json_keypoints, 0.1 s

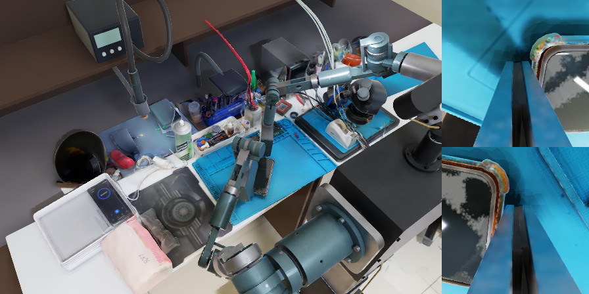R 494 -54 25, -5 7 -100, 77 -63 -8, 0. L 375 93 25, -13 -17 -98, 65 -75 4, 0. Camera -135 565 1146, 52 -35 -78, -55 -83 0
{"right": {"points": [500.1, -62.0, 144.9, 486.2, -47.6, 26.2, 501.6, -60.3, 24.5]}, "left": {"points": [390.3, 112.4, 142.7, 381.7, 85.0, 25.8, 368.6, 100.1, 24.9]}}

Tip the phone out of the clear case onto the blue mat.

{"right": {"points": [500.9, -61.5, 157.1, 484.2, -44.4, 39.1, 499.8, -56.8, 36.8]}, "left": {"points": [389.2, 113.0, 156.1, 383.8, 83.7, 39.4, 370.5, 98.6, 38.0]}}
